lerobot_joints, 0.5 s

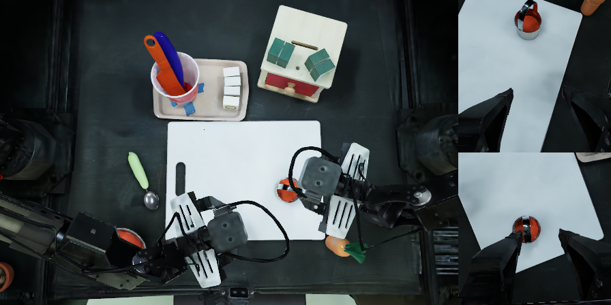R joints 26 -12 38 -33 46 65, -78 -129 137, 20 48 -85, 94 -33 4, 43. L joints -30 11 15 42 44 -79, -153 21 122, 19 -59 -79, -93 -36 4, 60. Camera -99 17 713, 14 0 -99, -1 -100 0
{"right_j1.pos": 26.1, "right_j2.pos": -11.7, "right_j3.pos": 38.1, "right_j4.pos": -33.2, "right_j5.pos": 46.0, "right_j6.pos": 65.2, "right_grip.pos": 72, "left_j1.pos": -30.4, "left_j2.pos": 10.6, "left_j3.pos": 15.3, "left_j4.pos": 42.0, "left_j5.pos": 43.6, "left_j6.pos": -79.0, "left_grip.pos": 99}

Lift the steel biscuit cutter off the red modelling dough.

{"right_j1.pos": 26.4, "right_j2.pos": -10.3, "right_j3.pos": 35.8, "right_j4.pos": -29.8, "right_j5.pos": 44.7, "right_j6.pos": 62.0, "right_grip.pos": 70, "left_j1.pos": -30.4, "left_j2.pos": 12.2, "left_j3.pos": 15.4, "left_j4.pos": 42.9, "left_j5.pos": 44.0, "left_j6.pos": -79.3, "left_grip.pos": 100}
